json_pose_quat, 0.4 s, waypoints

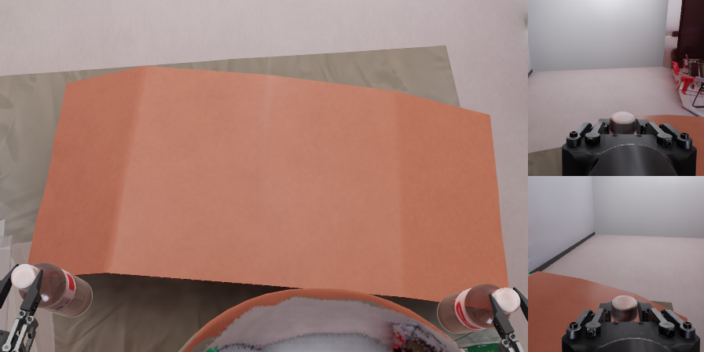R 183 -314 421, 93 23 -29, 24 -97 0, 33. L 215 335 448, 95 -21 -24, -21 -98 -1, 33. Camera 78 17 1186, 35 0 -94, -1 -100 0
{"right": {"position": [0.183, -0.314, 0.421], "rotation": [0.074, -0.798, -0.098, -0.590], "gripper": 0.033}, "left": {"position": [0.215, 0.335, 0.448], "rotation": [0.062, 0.783, -0.089, 0.613], "gripper": 0.033}}

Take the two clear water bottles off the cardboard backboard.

{"right": {"position": [0.159, -0.341, 0.288], "rotation": [0.052, -0.807, -0.074, -0.584], "gripper": 0.000}, "left": {"position": [0.198, 0.353, 0.297], "rotation": [0.053, 0.789, -0.067, 0.609], "gripper": 0.000}}
